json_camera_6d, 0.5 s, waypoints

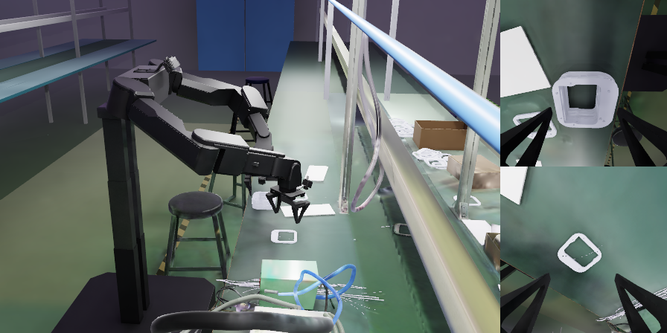R 122 160 1675, 0 94 34, 63 26 -73, 99. L 54 102 1945, 3 95 32, -99 -1 11, 99. Camera 809, 0 -94 -34
{"right": {"position": [0.122, 0.160, 1.675], "rotation": [0.773, -0.219, 0.595, 0.634, 0.263, -0.727], "gripper": 0.099}, "left": {"position": [0.054, 0.102, 1.945], "rotation": [-0.102, 0.316, -0.943, -0.994, -0.008, 0.105], "gripper": 0.099}}

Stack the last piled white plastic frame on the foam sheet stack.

{"right": {"position": [0.121, 0.162, 1.677], "rotation": [0.774, -0.216, 0.595, 0.633, 0.273, -0.725], "gripper": 0.100}, "left": {"position": [0.056, 0.085, 1.940], "rotation": [-0.103, 0.317, -0.943, -0.994, -0.010, 0.106], "gripper": 0.100}}
